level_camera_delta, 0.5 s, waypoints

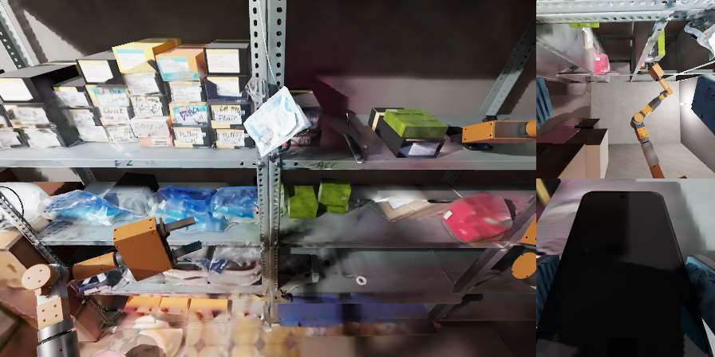R 626 323 658, 0 56 83, 100 0 0, 73. L -196 483 408, 90 0 43, 0 -100 0, 88. Base. Camera 367, 0 59 81, 100 -1 0

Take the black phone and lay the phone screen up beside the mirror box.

R500530509499500500459 L500500500500500500499 B500500502
